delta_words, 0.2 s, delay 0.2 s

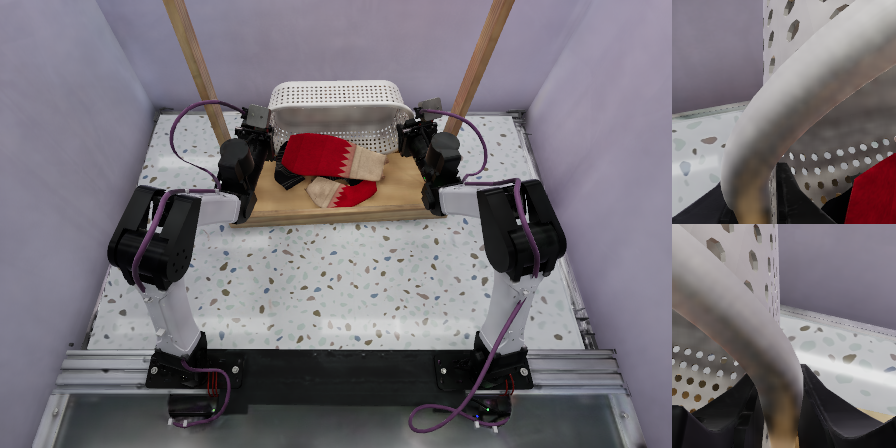R 172 698 666, -29 -1 96, 96 -3 29, 13. L -164 691 648, 18 -2 98, 98 6 -18, 13. Camera 859, 0 88 48, 100 0 0

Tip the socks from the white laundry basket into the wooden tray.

R right 1 up 88 near 17 tipaway 17 cw 1 close 13 L left 1 up 82 near 22 tipaway 16 ccw 1 tipleft 1 close 13
